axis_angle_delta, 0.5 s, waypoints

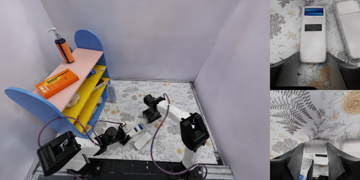R 310 -78 55, 13 3 -99, -84 -53 -12, 46. L 210 52 24, 51 -74 -44, -83 -56 -1, 53. Camera -75 8 859, 64 1 -77, 4 -100 1

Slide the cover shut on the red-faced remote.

right position: -1.9 1.6 -0.4; rotation: 0.88 0.33 0.35 3.6; gripper: 3.5
left position: 0.0 -0.1 0.0; rotation: -0.83 0.37 0.41 0.4; gripper: 4.0
